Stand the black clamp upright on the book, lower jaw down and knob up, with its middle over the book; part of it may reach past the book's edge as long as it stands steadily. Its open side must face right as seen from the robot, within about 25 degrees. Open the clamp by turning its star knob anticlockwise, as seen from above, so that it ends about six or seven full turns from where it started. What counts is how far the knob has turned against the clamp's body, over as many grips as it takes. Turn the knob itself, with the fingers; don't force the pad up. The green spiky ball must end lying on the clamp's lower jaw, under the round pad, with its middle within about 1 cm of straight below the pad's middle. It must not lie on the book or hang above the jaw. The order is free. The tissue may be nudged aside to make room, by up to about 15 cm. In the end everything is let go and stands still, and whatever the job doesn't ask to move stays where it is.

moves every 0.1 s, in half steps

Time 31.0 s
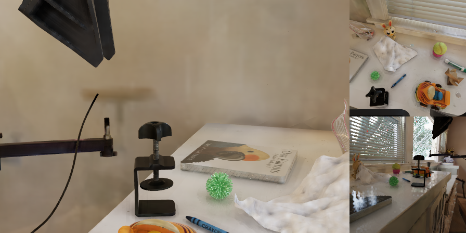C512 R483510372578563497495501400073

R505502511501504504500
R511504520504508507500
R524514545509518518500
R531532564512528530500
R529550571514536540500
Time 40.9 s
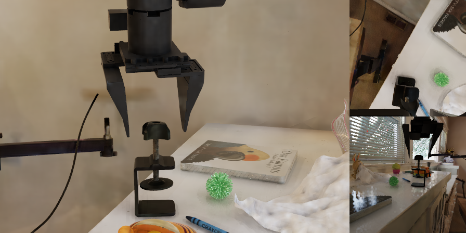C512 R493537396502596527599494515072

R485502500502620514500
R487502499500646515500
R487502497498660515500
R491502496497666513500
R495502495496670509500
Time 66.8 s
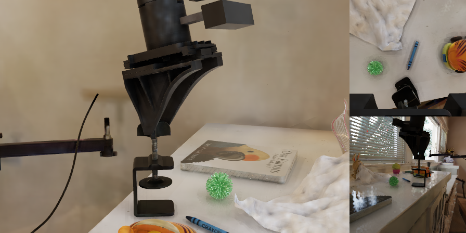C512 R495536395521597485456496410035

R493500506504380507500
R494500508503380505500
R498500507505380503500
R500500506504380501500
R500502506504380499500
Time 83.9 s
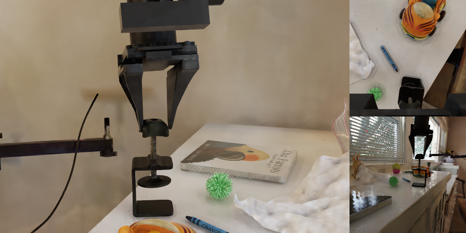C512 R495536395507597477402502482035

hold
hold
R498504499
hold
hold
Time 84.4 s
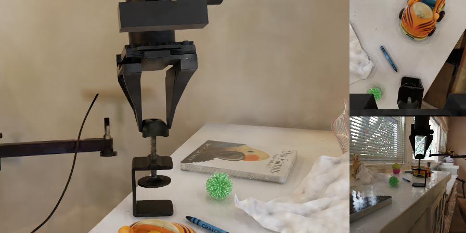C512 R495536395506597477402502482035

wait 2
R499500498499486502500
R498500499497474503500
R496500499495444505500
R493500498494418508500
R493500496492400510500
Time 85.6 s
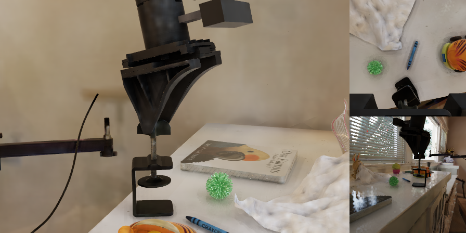C512 R495536394521597485456496410035

R496498507502380508500
R498500507503380505500
R500500508503380503500
R500500506503380503500
R500500506502380501500
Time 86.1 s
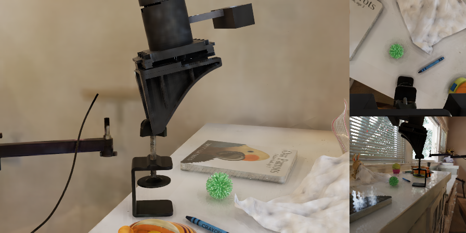C512 R495536395523597502524496403035

R502500508504380499500
R502500508503380497500
R502500508503380497500
R502502506501380496500
R504502507500380494500
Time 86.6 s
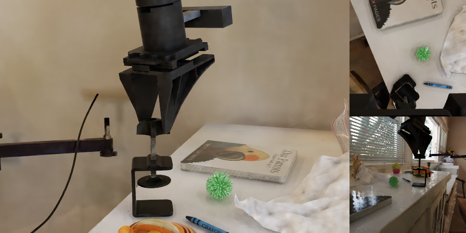C512 R494536396516597518582497442035

R506500507500380492500
R506500509500380492500
R506500509500390492500
R507500511502402493500
R503500512503424495500
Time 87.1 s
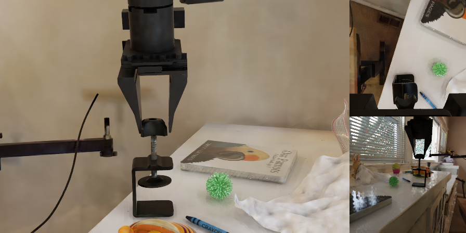C512 R493536394504597523600495503035

R501500512503444497500
R501500512506464498500
R497500511506478500500
R497500511505486503536
R494500510505490503536
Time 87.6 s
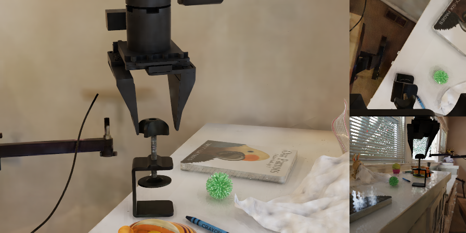C512 R493536394501597524597493522060

R494500508505512505522
R494500508506534507500
R489500507505580511500
R489498505505618513500
R491498506505646511500
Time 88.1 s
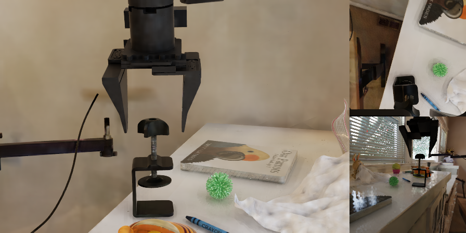C512 R493536396507597525599496486072

R493498504503658512500
R494498500501666510500
R494498500500668508500
R500498500499672504500
R502500499499672502500
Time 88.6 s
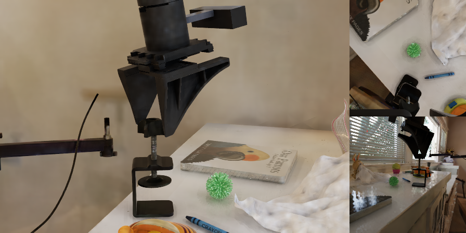C512 R493536396521597509544499410072

R506500500499672498500
R513500501500672494500
R515500502504672491500
R515500500503672489500
R516500500505672488500
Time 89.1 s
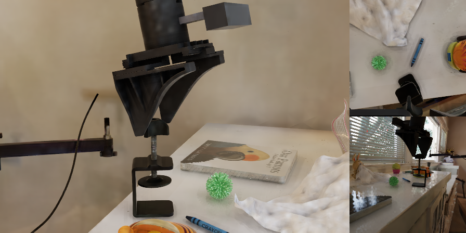C512 R494536396519597486446498416072

R518500499507672488500
R514500498505644488500
R512500497504614491500
R511500495500574494464
R509500496498544494464
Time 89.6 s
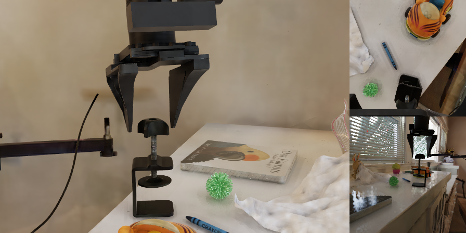C512 R494536395507597477403501474045

R510498497498524494480
R508498498499512496500
R506500498499508498500
R505500497
R503500497
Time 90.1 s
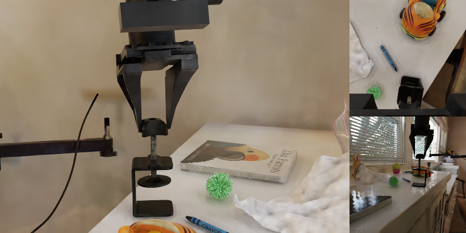C512 R494536395506597477402502481036

hold
hold
hold
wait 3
R498500501499486502500
R496500501499474504500
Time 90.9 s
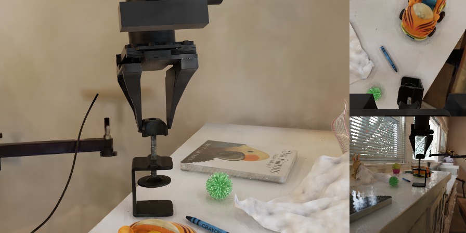C512 R494536394507597476402502480036

R494500500495442505500
R494500500496416507500
R496498501496398507500
R494498500496390509500
R495498503498384509500
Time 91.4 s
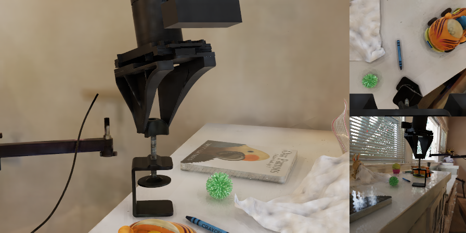C512 R495536394515596478423498436036

R495498505500382508500
R498498507502380508500
R498498507502380508500
R500498508503380505500
R502498508505380503500
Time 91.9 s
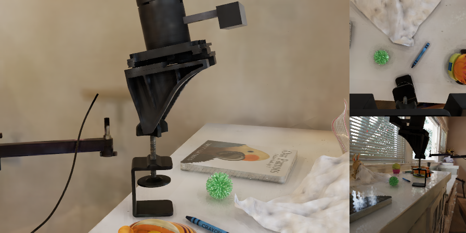C512 R494536395522597492482495402036

R504498509504378501500
R506498509504378499500
R508498508506378498500
R509498510505378497500
R511500510505378495500
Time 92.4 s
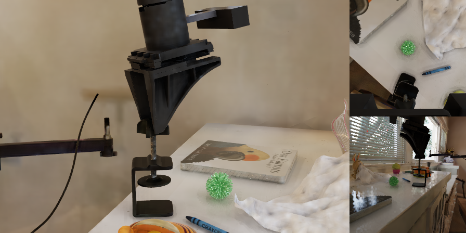C512 R493536395520598509550497414036

R511500510507380494500
R509500512504380493500
R511500512504380493500
R511500512504380491500
R514500515505378488500
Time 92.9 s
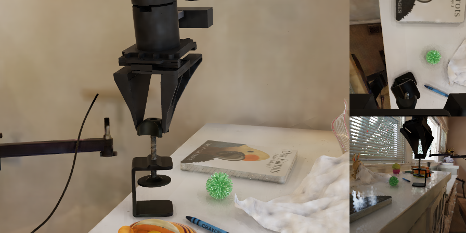C512 R492536395510597521594497467036

R514500515505388488500
R510500514506400490500
R505500513505424495500
R501500512505442497500
R504500514505462497500
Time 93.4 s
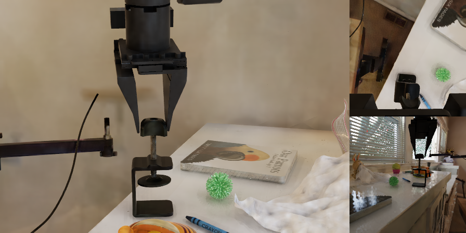C512 R492536394501597524599495516036

R504500514506476498500
R503500512506486498536
R503500512506490498536
R499500511507512502522
R496500509507532504500
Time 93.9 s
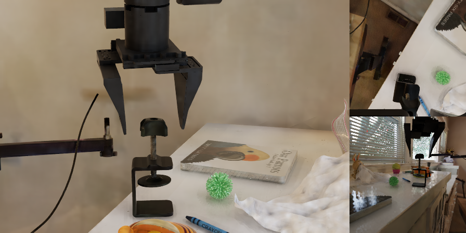C512 R492536395500597524598495520073

R494500508506578509500
R491500506505616511500
R491500506504644514500
R492500502501658512500
R496498501501664510500
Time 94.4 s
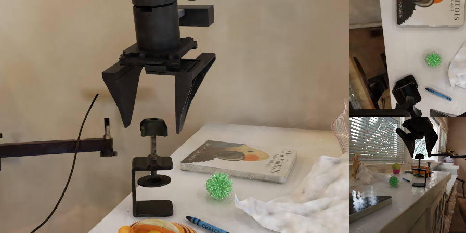C512 R492536396513597521587499451072

R501498502500668506500
R502500501499670504500
R507500502498672501500
R511500501499672496500
R517500502500672492500
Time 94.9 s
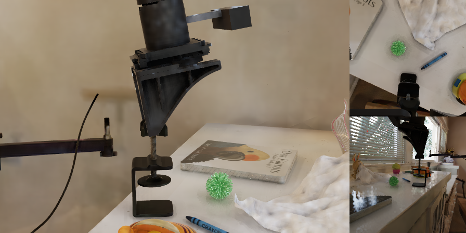C512 R493536396521598499503499400072

R519502503501672489500
R519502501503672489500
R517502502505670488500
R521500501507670486500
R516500500505642488500
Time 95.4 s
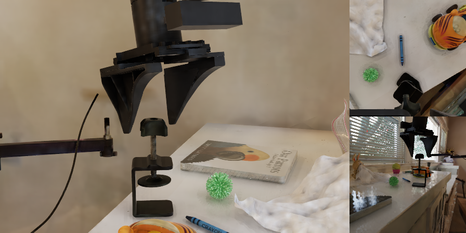C512 R493536395512597480417499445072

R512500497502614491500
R512500497502572491463
R514500498500542492463
R512502499498522494479
R508502498499512496500
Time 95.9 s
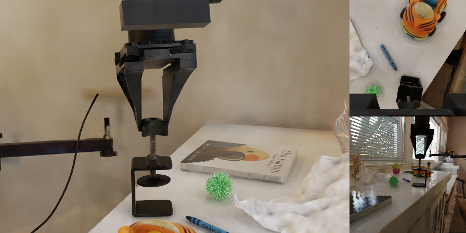C512 R494536395506597477402501480035

R506502498499506498500
R504502499
R504502499
hold
hold
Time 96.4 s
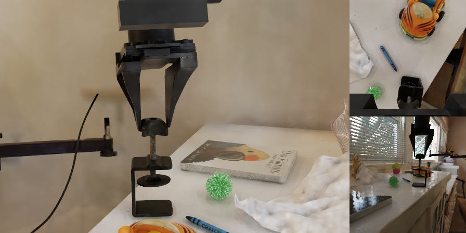C512 R494536395506597477402502482036

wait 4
R498502499499488502500
R496502499497474503500
R493502498495444505500
R489502497492418510500
R487502497492398510500
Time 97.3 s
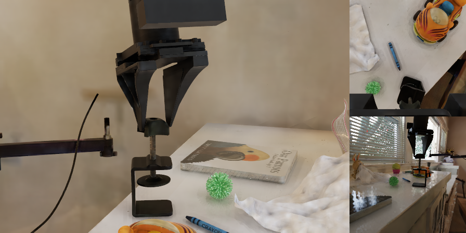C512 R495536395512597477409501458036

R489502499493388512500
R488502501495384512500
R486500504497382511500
R491500506501380510500
R489502507501380510500
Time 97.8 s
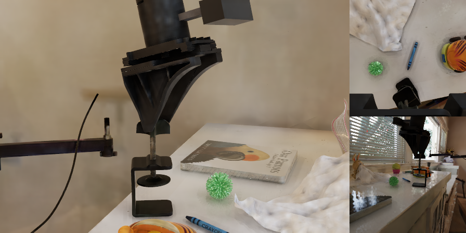C512 R495535394522596485455496411036

R490502509503378510500
R492502508502378508500
R492502508504378507500
R496502509503378505500
R498502509504378501500
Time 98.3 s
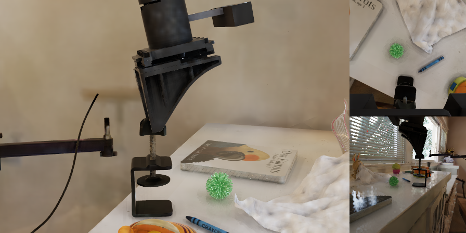C512 R494535395523597502524496403036

R500502508504378499500
R500502508504378499500
R500502508503380497500
R500502508501380496500
R504502507502380493500
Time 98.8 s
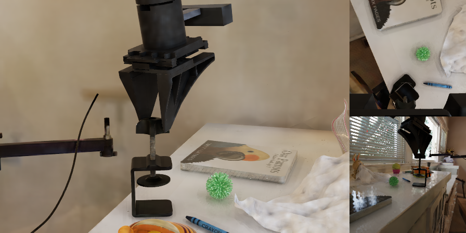C512 R494536396516597518581497442036

R504502507500378494500
R504502509500378492500
R507502511502388491500
R505502513502400493500
R499502513503422495500
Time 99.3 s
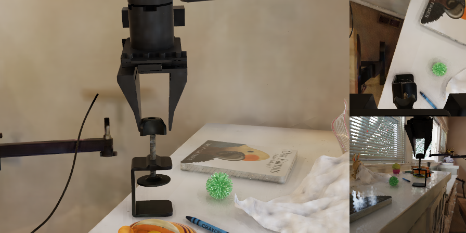C512 R493536394505597524600494503036

R497502513504442499500
R495502512504462501500
R495502512504476501500
R497502513506484500536
R497502511507490502536
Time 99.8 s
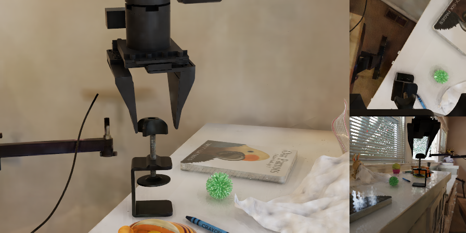C512 R493536394502597524597493522061

R492502510505512505522
R488502509506532509500
R487502507505578511500
R487500505505616513500
R487500505505644513500
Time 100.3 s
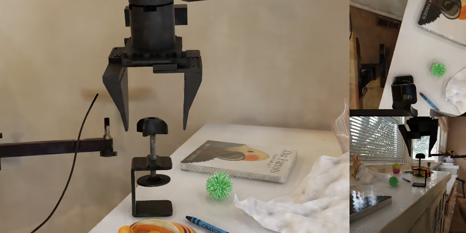C512 R493536396508597525599496486072

R486500504502658514500
R490500501501664512500
R494500500498668509500
R498500501499670504500
R500500500499672502500
